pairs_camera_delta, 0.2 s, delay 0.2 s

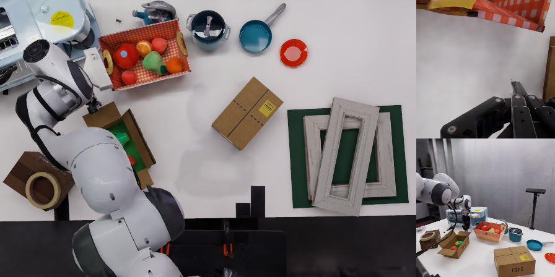R -364 -112 1112, 10 27 96, 44 85 -28, 0. Camera 1165, 2 -6 -100

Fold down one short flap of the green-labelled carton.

position x=+4 y=+9 z=-5 rotation rx=+1.0 ry=-0.4 rz=+0.8 grip=-1
